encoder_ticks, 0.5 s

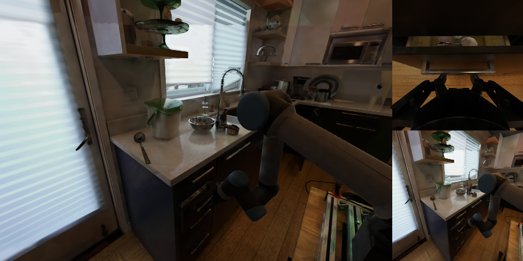R joints -189 -19 113 -213 -86 -7, 598 62 -244, 50 0 -87, -1 -100 0, 64. Camera 238 585 432, 62 -69 -37, -74 -67 2
-99,1827,3338,-380,1073,1965,64

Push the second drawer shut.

-95,1845,3284,-381,1078,1973,64
